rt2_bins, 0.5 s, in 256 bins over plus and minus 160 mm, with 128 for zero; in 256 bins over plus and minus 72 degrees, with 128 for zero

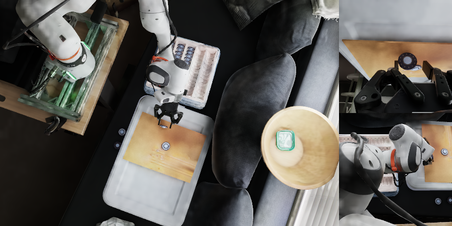R 449 -102 -139, 2 -65 -76, 100 5 -2, 54. Camera 553 -318 1200, -7 20 -98, 94 34 0

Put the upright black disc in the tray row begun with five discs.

0 130 128 144 151 152 164 95
